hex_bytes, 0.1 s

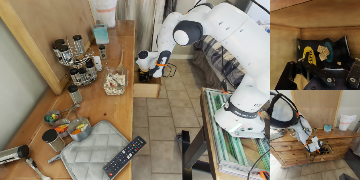R 115 736 970, 18 87 46, -2 47 -88, 88. Camera 507, 0 69 73, 100 0 0

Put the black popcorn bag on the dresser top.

8077B07BF83E7CD80C02C
